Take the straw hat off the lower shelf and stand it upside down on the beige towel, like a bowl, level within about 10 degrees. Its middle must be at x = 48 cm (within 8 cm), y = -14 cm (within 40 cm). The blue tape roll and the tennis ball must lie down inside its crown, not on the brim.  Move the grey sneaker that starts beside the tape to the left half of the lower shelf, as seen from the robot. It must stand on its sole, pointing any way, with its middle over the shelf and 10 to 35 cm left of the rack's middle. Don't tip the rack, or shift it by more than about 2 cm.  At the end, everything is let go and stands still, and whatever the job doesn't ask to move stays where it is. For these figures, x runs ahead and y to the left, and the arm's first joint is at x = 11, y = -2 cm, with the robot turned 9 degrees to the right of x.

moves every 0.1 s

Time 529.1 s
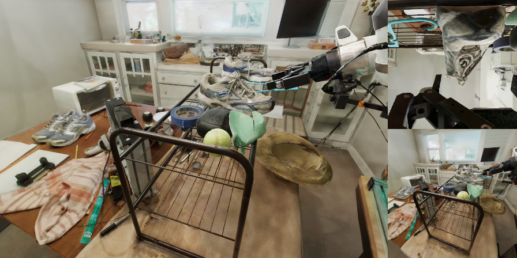C531 R555546390420541543453501412088e614523243

hold
hold
hold
hold
hold
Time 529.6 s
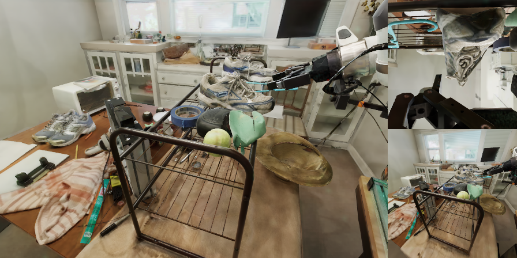C531 R556547390420541543453501412088e614523243

R491503506
R482507512499501501500
R467513521e474482522
R455518531e463478531
R449521536
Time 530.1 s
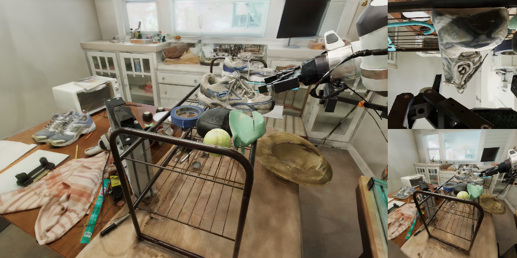C531 R549550392420542543453501412088e610523245

R448522538
R456517534
R464513529
R475506520501500503500
R484501513502500503500
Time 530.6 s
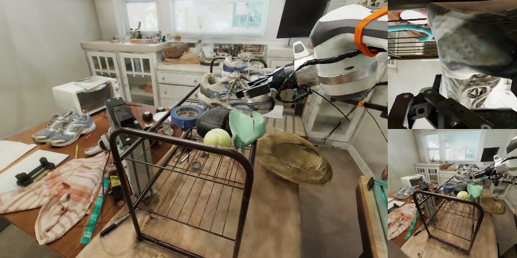C531 R537557401421543544451500413088e599522254

R490498508502500503500
R493497506502499503500
R494498505501499503500
R494499505501499503500
R495499505
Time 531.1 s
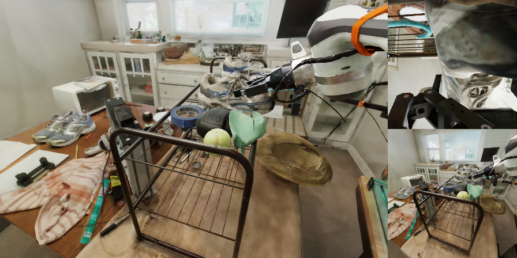C531 R535557402421542544451500413088e598521255

R497500505
R498500504
R499500502
hold
hold
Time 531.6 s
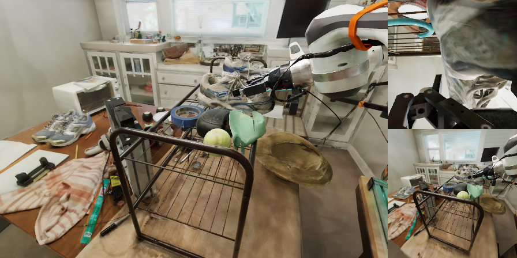C531 R534557403420541544452499412088e598517257

hold
hold
hold
R501500499501500499460
R501500499501500499460
R501500499501500499460
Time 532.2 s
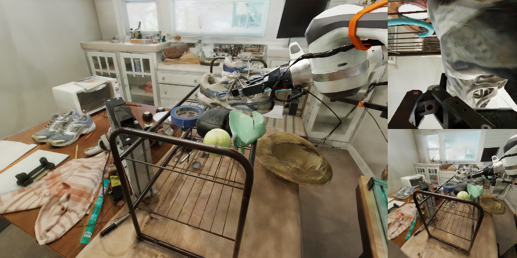C531 R534557403420540544452499412074e598517257

R501500498501500499460
R501500498500500499460
R501500499500500499460
R501500499500500500460
hold
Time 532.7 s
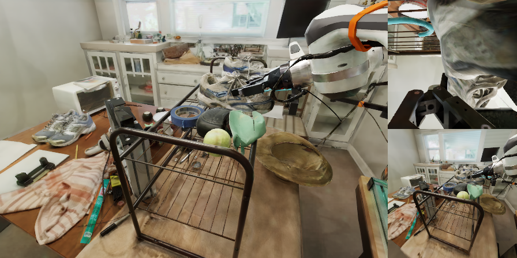C531 R534556403420541544452501412074e598518257

hold
hold
hold
hold
hold
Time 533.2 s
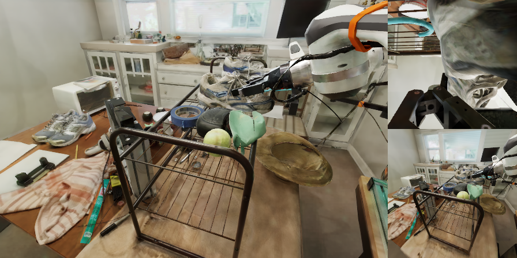C531 R534556403420541544452500412073e598518256

R503491498
R504481496
R505473495
R505466494
R503471496
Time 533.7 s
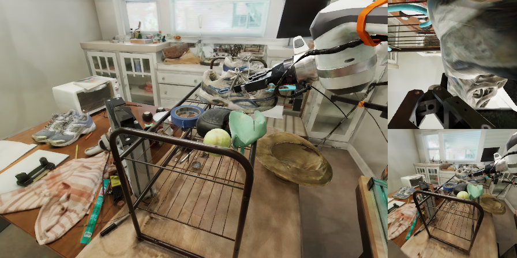C531 R536552402420541545451500413073e600518255

R502479497
R500487499
R500491500
R499491500
R499491500
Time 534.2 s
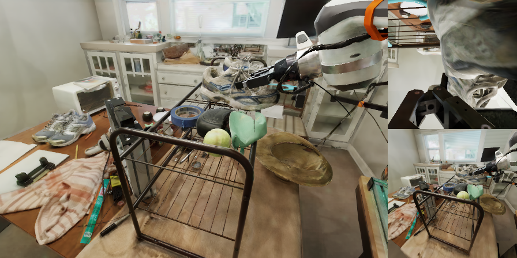C531 R537550401420541545451500413073e601517254

R498491500
R497493500
R497496499
R497499500
R498500500
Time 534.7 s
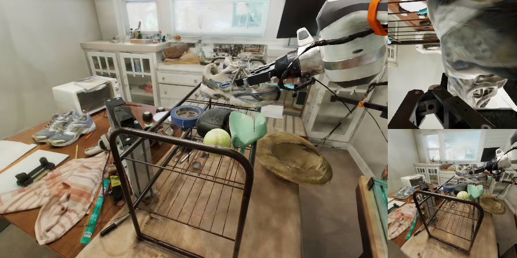C531 R536548401420540544452500412073e601517254

hold
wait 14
R509499500500498499490
R520496501500496499490
R543490502500491500490
R564484504500487500490
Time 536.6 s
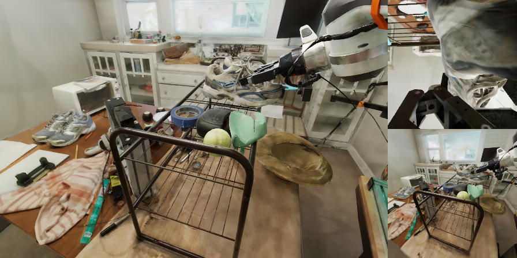C531 R542547401419543540456500410073e599515257

R581481504501483501490
R589480504501481502490
R590484501501480503490e496432564
R588488498500480503490e502428574
R585494494500480504490
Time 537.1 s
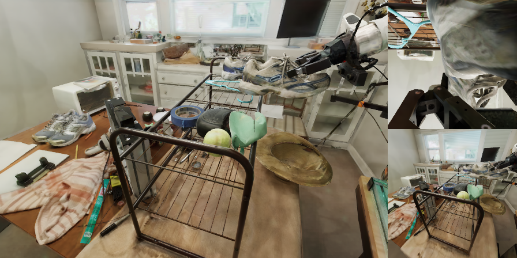C531 R576542402414547522475500403073e595499275

R582499491500480505490
R579505489501481505490
R576509487501482505490
R570518483501482505490
R565526479500481505490
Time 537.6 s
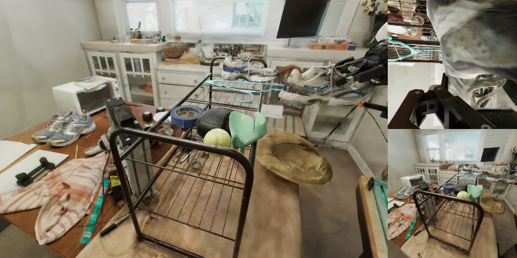C531 R610549396413548505493498400072e603480302

R549541475500481505490
R535553472500481505490
R514560473500483505490
R499564475500485503490
R482565475500487503490
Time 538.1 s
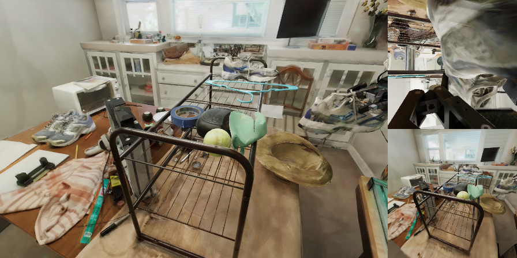C531 R623568387412546490510496401072e621468319

R472567473501489502490
R460561472501491502490
R451555472501493502490
R442541477501496503490e514496503
R437531480502497503490e505498496
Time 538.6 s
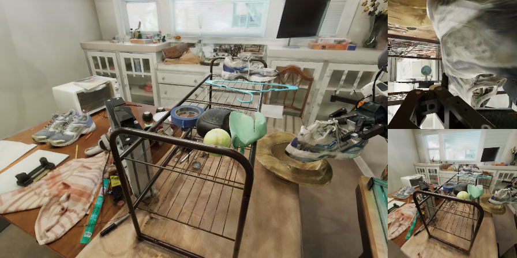C531 R610587378412544482518496402072e630466324

R435521483502498502490
R437515485502499501490
R440512486502500500490
R443510486502501499490
R446510486
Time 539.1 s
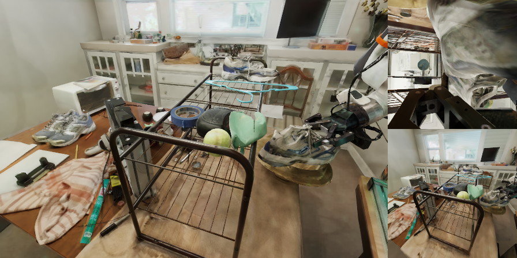C531 R588590376410539482519499402072e628466320

R449511486501502497490
R452511487501502497490
R454511487501501497490
R457511488500501496490
R457510489500501496490e482507478
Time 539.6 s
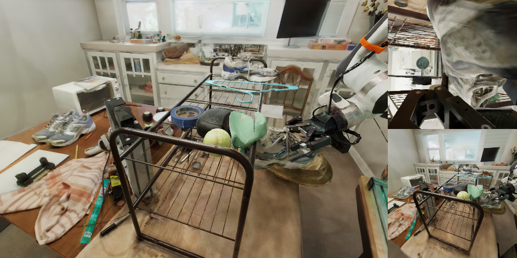C531 R570590373409539484518500402072e624467314

R458509491500501497490e483507480
R458508492501501497490
R459509492501501496490
R459509493501501496490
R459509492500501496490
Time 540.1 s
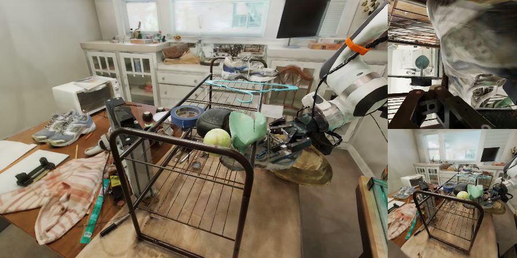C531 R555591372409539485517501401072e620468311

R459509492500501497490
R461509492e482509487
R463509493e480510487
R469511495500501497490
R473514497500502496490
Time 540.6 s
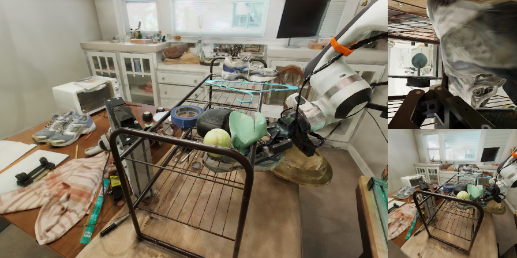C531 R541591370409538484518500402072e617470310

R476516498501502496490
R477517498501502496490
R484521497500501496490e470518485
R490524497500501496490e468520485
R495522497500501496490
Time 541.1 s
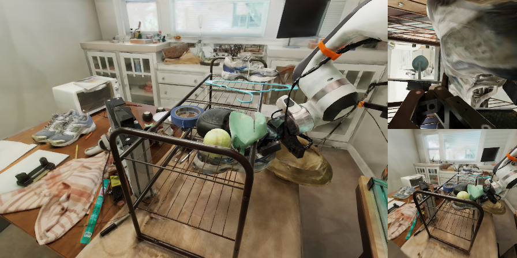C531 R535593371409539485517501401072e611473308

R498518496
R499513495
R499510495
R499508494
R499508494
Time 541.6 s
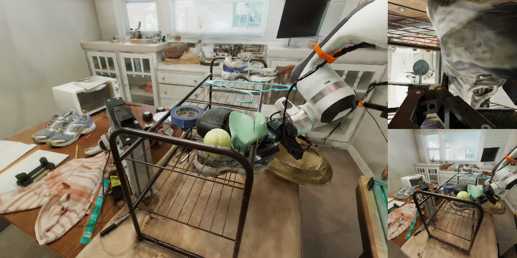C531 R534595371410541485516501401072e608475307

R500508494
R501507496
R502505498
R502502499
R503501499
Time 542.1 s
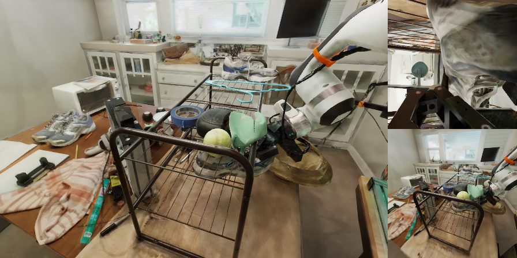C531 R534597370410541485516500401072e606477305

R503501499
R503501499
R502501499
R502501499
R502501499
R502501499
R502501499
R502501499
R502501499
R502501499
R502501499
R502501499
R502501499
R502501499
R501501499
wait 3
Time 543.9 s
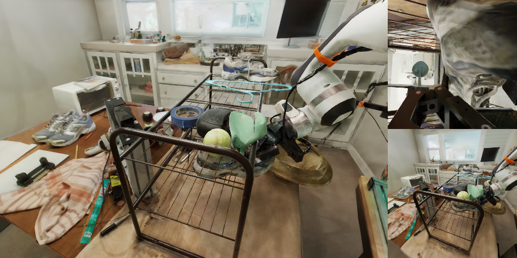C531 R534597370410541486516500401071e606476305

R500502499501500500517
R500502499501500500517
R500502499500500500517
R499500499500500500510
R496497500
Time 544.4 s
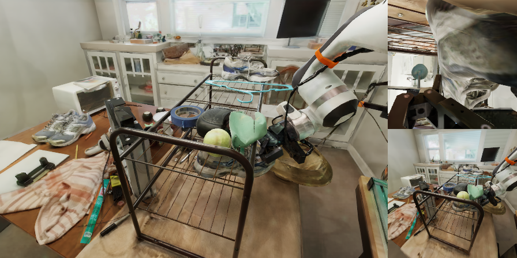C531 R536598369410542486516501401088e606476305

R494495502
R494495502
R494495502
R495496502
R496497502
R498498502
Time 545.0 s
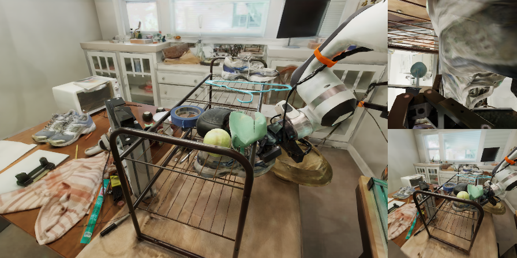C531 R534597369410542485517502401088e607476305

R509498504
R518497505
R532495507
R543492507498500499500
R552486509497500498500e517489501
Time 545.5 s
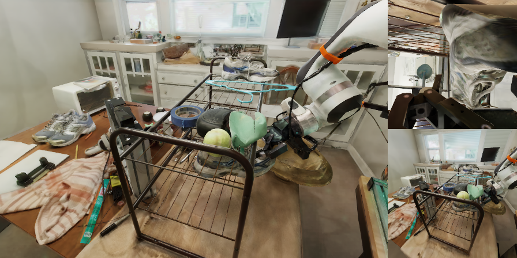C531 R542597373411544488515502401088e609475305

R556480510496500498500e518490496
R558471512495501495500
R558465513494501492500
R547449508495502486500
R537436503496503479500
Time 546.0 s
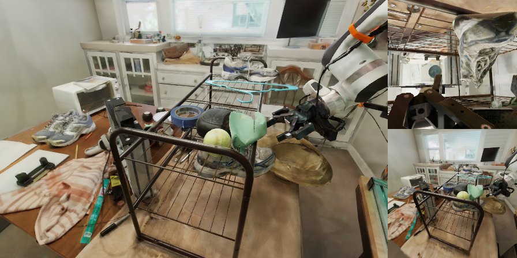C531 R563585381414550488510495401088e615473299

R515424492498503472500
R498416484500503466500
R473420477501505461500
R457428474502507459500
R444444474502508459500
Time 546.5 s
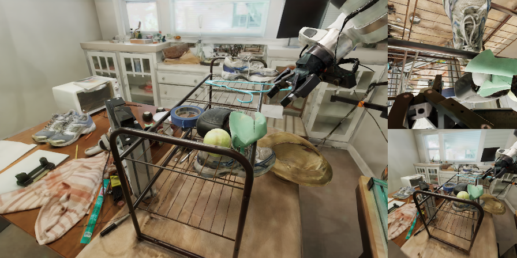C531 R556556378437577490503489401088e613486269

R438456476501509460500
R432470482500510463500
R428479488499510465500
R425489494499510469500
R423495498499510471500e450507552
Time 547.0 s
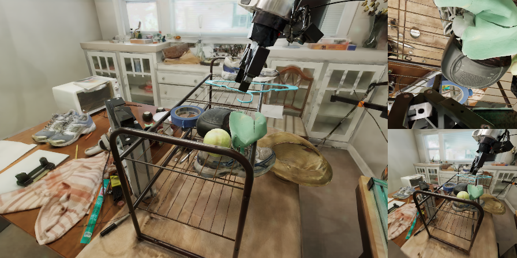C531 R527545369471596497489493401088e603497267

R423503500500509474500e452507558
R423508500500508477500
R432507499500506481500
R442505499499506483500
R459503500499505486500
